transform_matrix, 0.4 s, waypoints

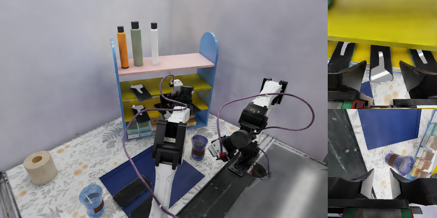R 74 -120 133, 52 37 -77, 85 -16 50, 39. L 412 -188 201, 90 -34 -28, -36 -93 -1, 86. Camera -201 457 750, 60 -59 -54, -70 -71 0
right matrix: -0.062 0.850 0.523 0.074 0.914 -0.162 0.371 -0.120 0.400 0.501 -0.767 0.133; gripper: 0.039
left matrix: 0.255 -0.357 0.899 0.412 -0.110 -0.934 -0.340 -0.188 0.961 -0.012 -0.278 0.201; gripper: 0.086

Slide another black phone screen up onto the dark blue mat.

right matrix: -0.039 0.860 0.509 0.071 0.905 -0.185 0.383 -0.117 0.423 0.475 -0.771 0.133
left matrix: 0.249 -0.329 0.911 0.428 -0.096 -0.944 -0.315 -0.187 0.964 -0.009 -0.267 0.192
